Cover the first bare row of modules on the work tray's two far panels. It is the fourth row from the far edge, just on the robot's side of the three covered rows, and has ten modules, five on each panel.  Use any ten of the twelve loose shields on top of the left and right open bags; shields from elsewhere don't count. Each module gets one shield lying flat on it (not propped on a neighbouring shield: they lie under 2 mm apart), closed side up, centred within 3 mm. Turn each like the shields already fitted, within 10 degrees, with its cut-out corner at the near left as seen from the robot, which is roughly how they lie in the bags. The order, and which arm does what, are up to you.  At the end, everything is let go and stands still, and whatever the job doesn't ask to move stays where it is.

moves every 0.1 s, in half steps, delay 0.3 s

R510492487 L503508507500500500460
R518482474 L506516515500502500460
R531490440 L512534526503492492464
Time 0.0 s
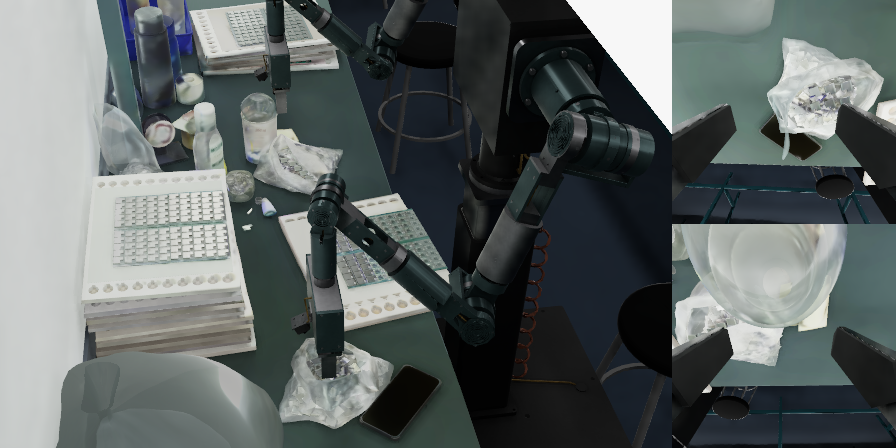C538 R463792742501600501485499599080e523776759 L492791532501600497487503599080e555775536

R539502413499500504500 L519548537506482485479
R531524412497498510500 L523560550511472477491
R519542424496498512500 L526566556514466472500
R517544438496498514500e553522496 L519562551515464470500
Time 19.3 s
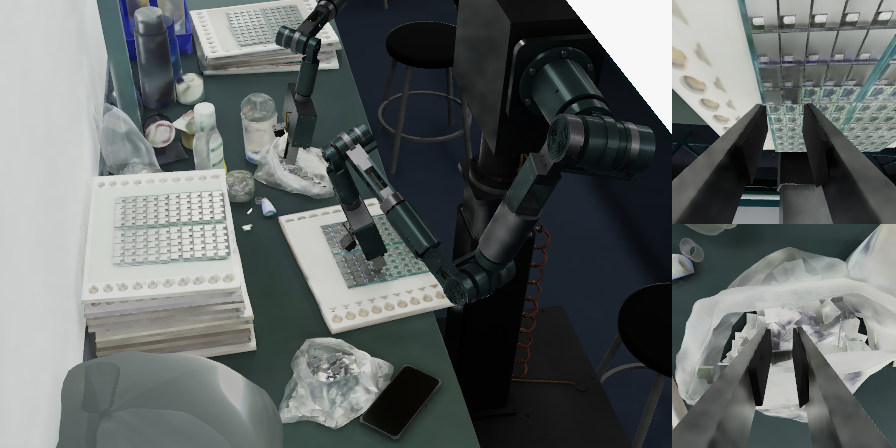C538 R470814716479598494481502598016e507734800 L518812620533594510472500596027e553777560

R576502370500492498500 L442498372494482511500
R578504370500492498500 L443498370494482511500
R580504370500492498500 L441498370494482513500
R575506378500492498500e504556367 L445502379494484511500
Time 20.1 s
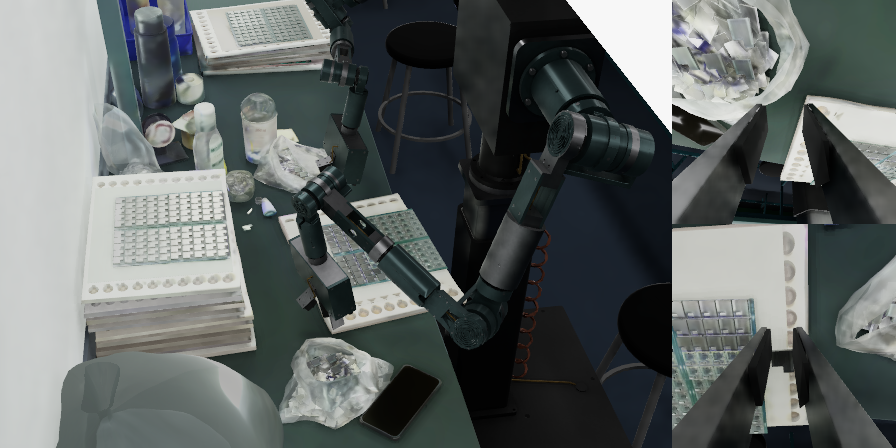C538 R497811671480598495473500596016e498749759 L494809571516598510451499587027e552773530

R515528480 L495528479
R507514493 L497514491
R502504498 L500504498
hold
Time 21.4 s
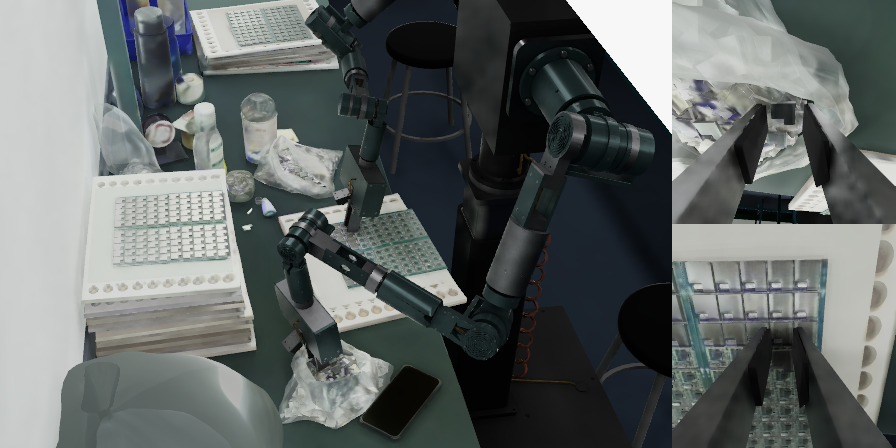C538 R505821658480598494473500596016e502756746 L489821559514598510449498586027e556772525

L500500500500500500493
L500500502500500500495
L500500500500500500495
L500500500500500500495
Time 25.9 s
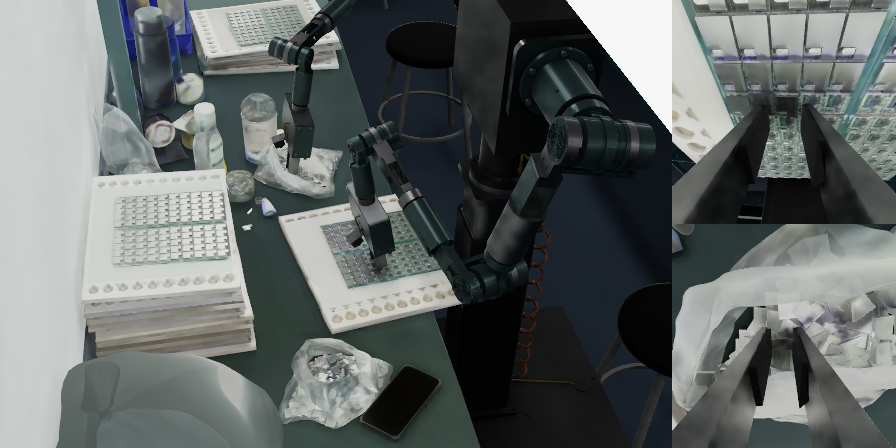C538 R470820713487599497480501598016e507741795 L519819629517598505471501596024e557780564

R547468414500496502500 L463490371496490512500
R567488391500492500500 L462500359494488513500
R569500387500494500500 L462500359494484515500e535508416
R574504386498494498500 L463500357491484517500e542506421
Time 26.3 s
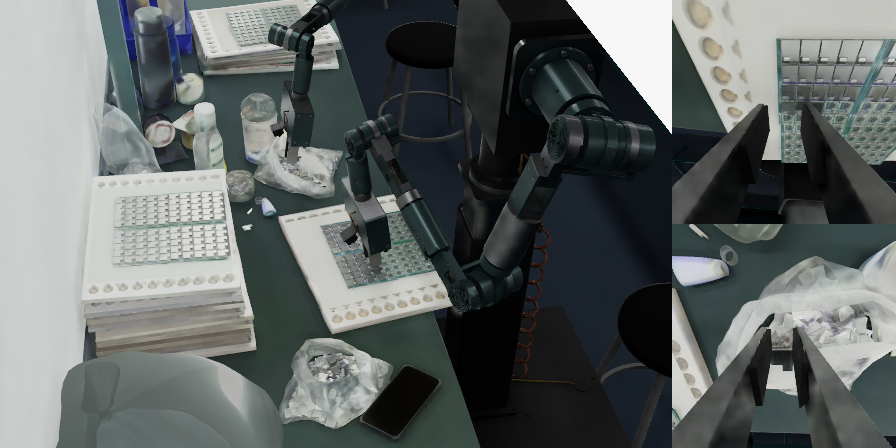C538 R472810706486599497479500598016e504740791 L515809613514599504469500595024e556779557

R573504388500494498500e498550389 L464502359491484517500
R571504387500494500500e507550384 L464500359494484515500
R576504386498494498500 L465500357494486515500
R566508399 L467500366494488511500
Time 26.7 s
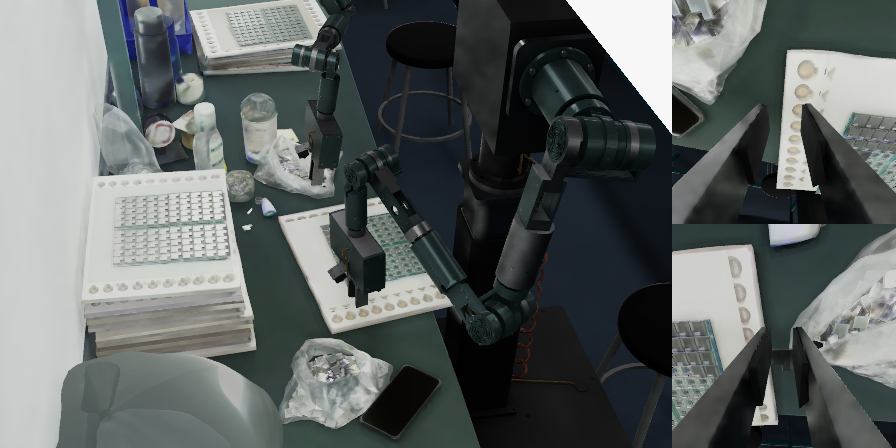C538 R487810684486599497475500597016e499748771 L506809584502600500458501591024e562780539

R558514412500496500500 L472502377497490508500e536496463
R542528437 L479522412497496504500e532500476
R529542458e530528462 L488542444
R516536476e525526480 L498542473
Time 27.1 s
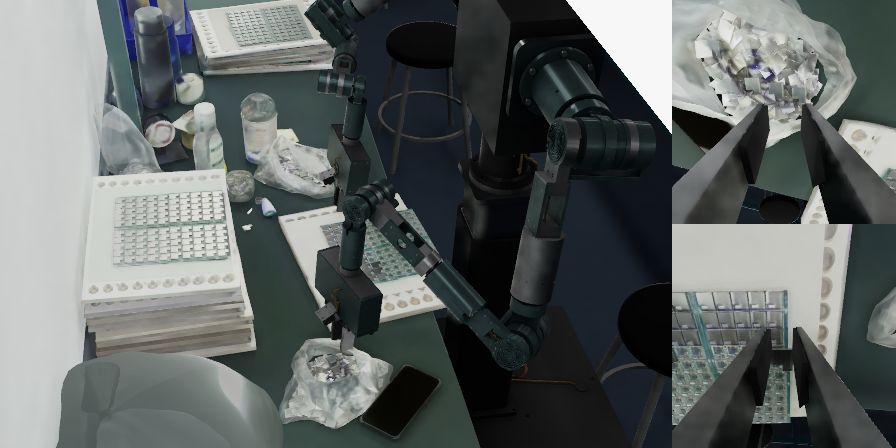C538 R500812662487599496473500596016e502755749 L499809555492600496450499587024e570779525

R514524486 L501534490
R505512493 L502518500
L502506500
hold
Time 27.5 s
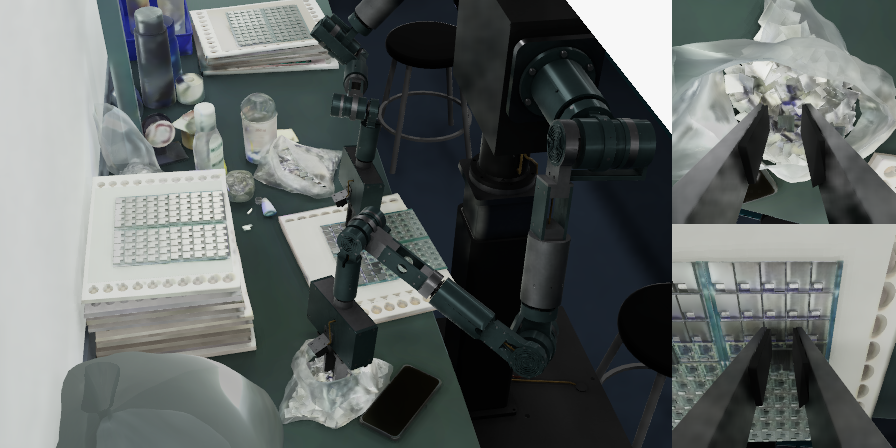C538 R506819655487599497472499596016e506760741 L496816545491599495449499586024e575778521

hold
R502506500 L500518498
R504512499 L498538498
R504508499 L501526496
L502508498
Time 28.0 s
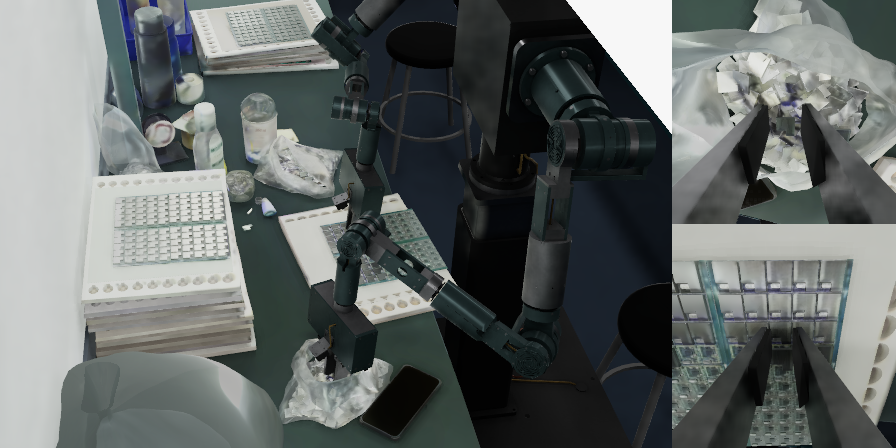C538 R506820654487599496472500596016e507760740 L496818545491599495449499586024e576779521

hold
hold
R500500500500500500514 L500500500500500500486
R500500500500500500508 L500500500500500500486
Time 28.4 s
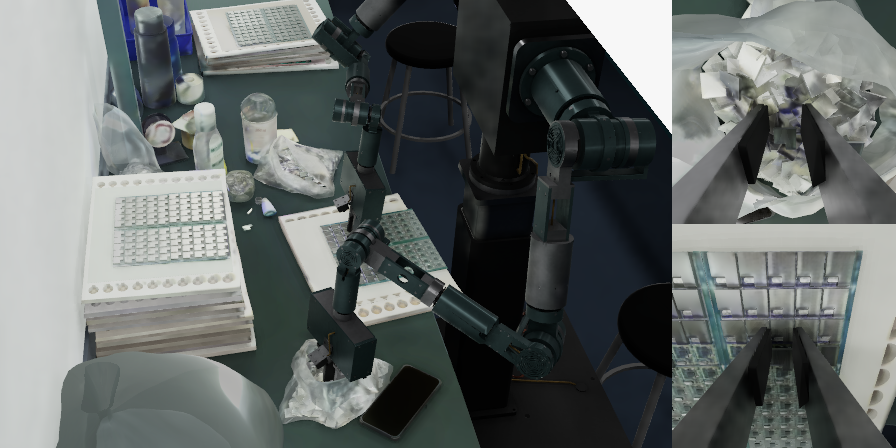C538 R507821654487599497472500596016e507761740 L496822545491599496449499586024e578779521

L500500500500500500494
L500500500500500500495
L500500500500500500495
L500500500502500500505
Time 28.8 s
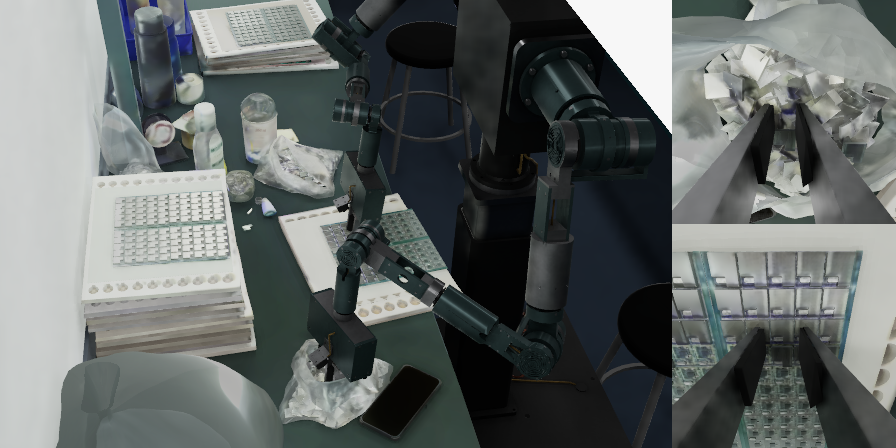C538 R507821654487599497472500596025e507761740 L496822544491599495449500586016e578779521

hold
R500482500 L496492497
R500464500 L491484495500500502500
R488448514 L488454498499502504500
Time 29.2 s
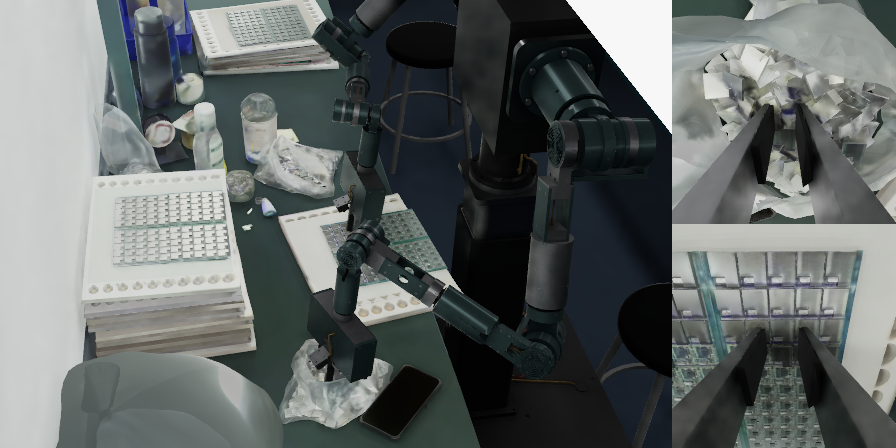C538 R507821654487599497472500596024e507761740 L496822544491599496449499586016e578779521

R477440529 L491430503
R460456553 L500446557500506500500
R452474568500504500500 L510470607500508500500
R441490582e496496582 L517488632502512500500e477524584
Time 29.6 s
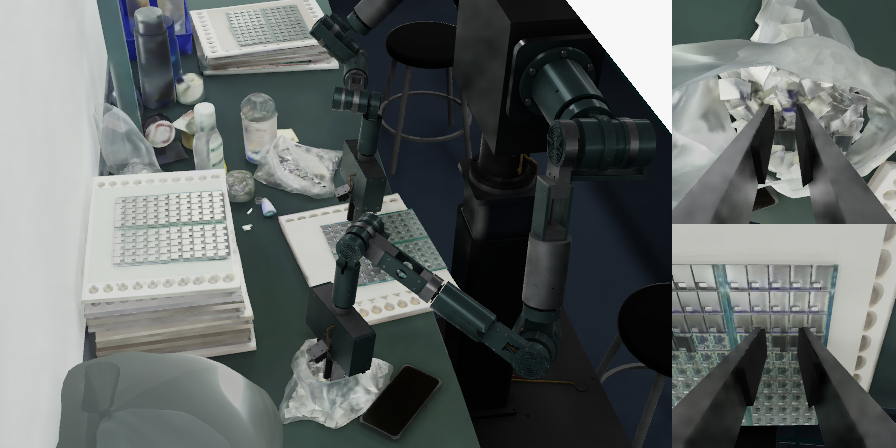C538 R506813656487599496471500596024e505759742 L495816544490599495450500587016e575779522

R438496588500504500500e503496591 L520498636502514500500e485524589
R440500592 L523502641502514500500
R438500592500506500500 L522502637502514500500
R438500592500506502500 L522502635502514498500
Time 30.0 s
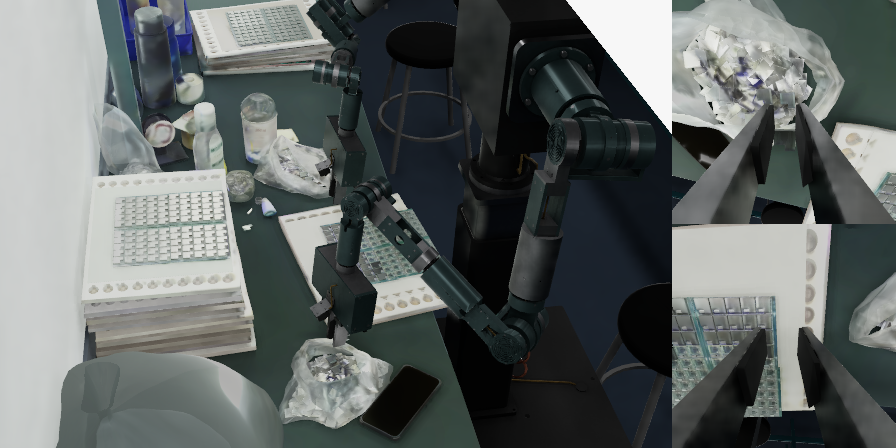C538 R495808670487599497473500596024e502755755 L497810565490599495455500590016e568781532

R438498592500506502500 L524502635502514498500
R442500588 L522502637502512500500e492502596
R447502581 L522502637500510500500e495498600
R462512567502504500500 L526510625500508498500
